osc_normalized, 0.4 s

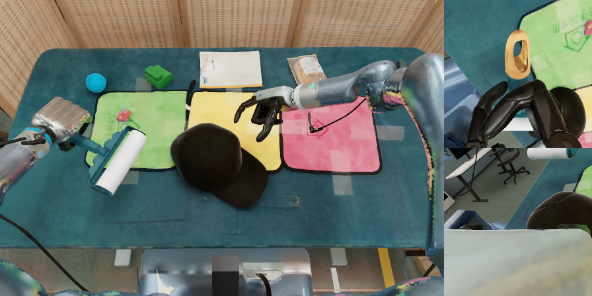R 430 -57 180, -63 71 -32, 76 48 -43, 96, tips -18 78 133, -24 158 136, -35 86 99, -47 84 79, -64 80 72. L 394 351 190, -5 -14 -99, 93 -38 0, 25, tips 27 95 109, 50 122 128, 46 83 83, 57 81 65, 70 83 52. Camera -5 4 844, 50 1 -87, 1 -100 0

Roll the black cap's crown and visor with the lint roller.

[0.032, 0.108, -0.057, 0.022, 0.081, 0.031, -0.99, 0.000, 0.000, 0.000, 0.000, 0.000, 0.000, 0.000, 0.000, 0.000, 0.000, 0.000, 0.000, 0.000, 0.000, 0.000, 0.132, -0.330, 0.105, 0.117, -0.087, -0.187, 0.60, 0.000, 0.000, 0.000, 0.000, 0.000, 0.000, 0.000, 0.000, 0.000, 0.000, 0.000, 0.000, 0.000, 0.000, 0.000]
